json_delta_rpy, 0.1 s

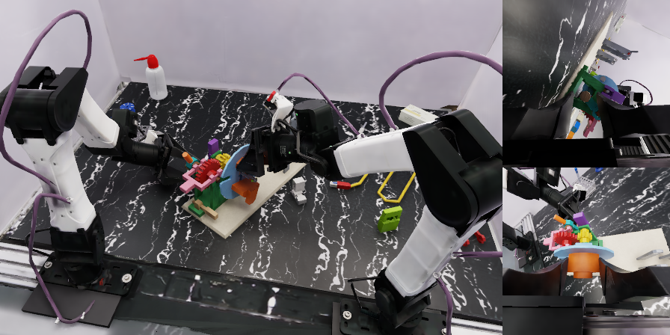R 268 16 139, 36 86 -36, 82 -48 -32, 61. L 302 176 57, 39 -81 -44, 43 -26 86, 48. Camera -351 -97 716, 71 13 -69, 18 -98 0

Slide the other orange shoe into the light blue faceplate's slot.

{"right": {"rotation": {"roll": 0.0, "pitch": -0.1, "yaw": -0.1}, "grip": 0.23}}
